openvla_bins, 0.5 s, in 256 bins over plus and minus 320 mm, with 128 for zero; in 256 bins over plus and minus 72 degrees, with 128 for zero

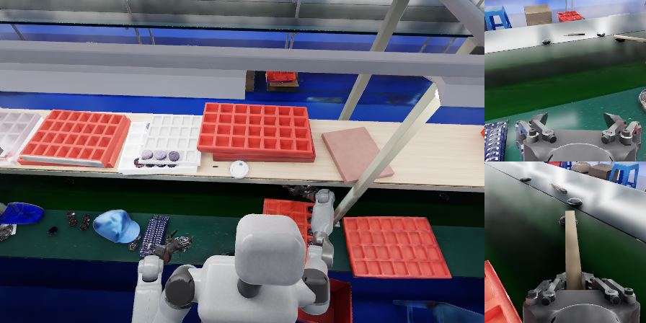R 290 164 1637, -59 -12 80, 68 -60 42, 25. L -299 373 1284, 26 -26 93, 95 26 -19, 89. Camera 1470, 1 -57 -82

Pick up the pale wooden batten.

116 140 121 128 128 127 18 128 128 128 128 128 128 255
